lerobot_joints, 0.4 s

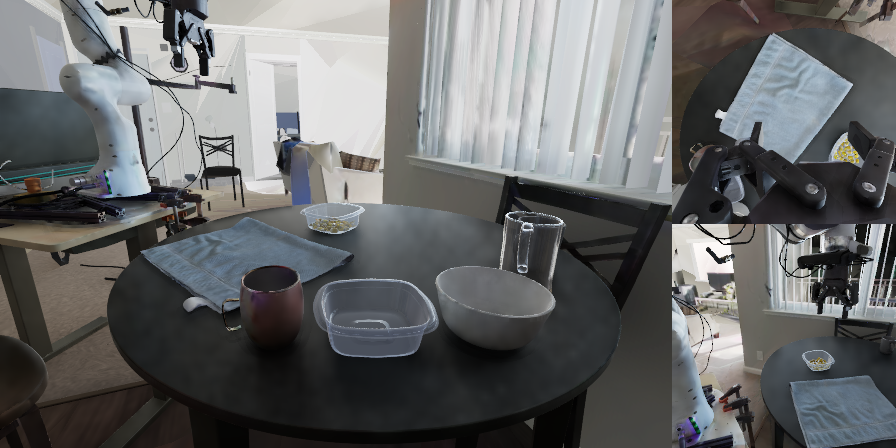R joints -5 -14 -13 -124 -7 109 -20, 447 -170 416, -4 -7 -100, -11 99 -6, 88. Camera 1003 -863 313, -29 91 -29, 95 30 0
{"j1.pos": -4.9, "j2.pos": -14.3, "j3.pos": -12.8, "j4.pos": -124.0, "j5.pos": -7.2, "j6.pos": 109.2, "j7.pos": -20.0, "grip.pos": 100}

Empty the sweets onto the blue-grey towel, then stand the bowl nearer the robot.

{"j1.pos": -2.9, "j2.pos": -11.3, "j3.pos": -9.7, "j4.pos": -124.0, "j5.pos": -8.3, "j6.pos": 110.3, "j7.pos": -17.6, "grip.pos": 100}
